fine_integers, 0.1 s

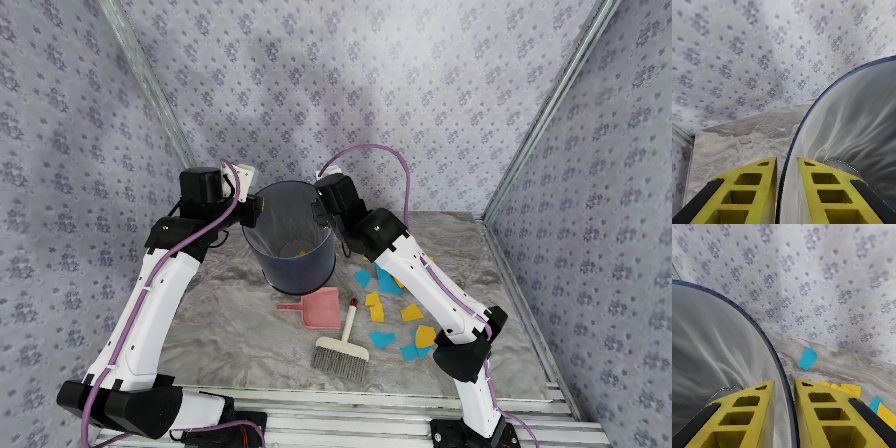R 425 58 381, 86 29 -42, 34 -94 4, 10. L 419 240 389, 87 -19 -46, -26 -96 -10, 10. Camera -65 9 831, 68 4 -73, 4 -100 -2
42533,5754,38110,-24827,-4663,-16058,1009,41875,24046,38888,26092,-4283,15988,953

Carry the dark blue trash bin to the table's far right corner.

42467,2611,37410,-25206,-4140,-16008,0,42538,21024,38194,26035,-4557,15719,0
